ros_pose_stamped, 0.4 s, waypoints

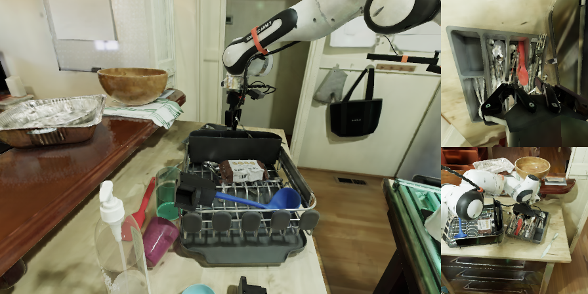R 683 -177 95, -3 19 -98, -6 98 19, 49. Camera 382 615 452, 36 -82 -45, -91 -42 4
pose: {position: {x: 0.6831, y: -0.1774, z: 0.0950}, orientation: {x: 0.032, y: -0.995, z: -0.097, w: 0.012}}
gripper: {position: 0.0486}

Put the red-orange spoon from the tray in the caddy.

pose: {position: {x: 0.6875, y: -0.1704, z: 0.0594}, orientation: {x: 0.023, y: -0.995, z: -0.096, w: 0.007}}
gripper: {position: 0.0484}
